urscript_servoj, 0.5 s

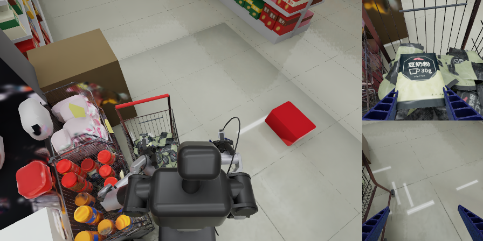R joints 2 -9 0 -120 -13 57 -94, 434 -231 211, 79 10 -60, 13 -99 1, 103. L joints -5 43 -35 -112 -16 56 21, 413 275 157, 77 13 -62, 15 -99 -2, 61. Camera -167 39 1485, 51 -1 -86, -1 -100 0
servoj([0.0410, -0.1573, 0.0083, -2.0901, -0.2195, 0.9933, -1.6480]) # right
rq_move(0) # right
servoj([-0.0823, 0.7523, -0.6058, -1.9476, -0.2773, 0.9805, 0.3599]) # left
rq_move(105) # left

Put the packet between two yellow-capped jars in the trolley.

servoj([-0.0762, 0.7094, -0.6201, -1.8653, -0.3288, 0.9271, 0.3392]) # left
rq_move(48) # left
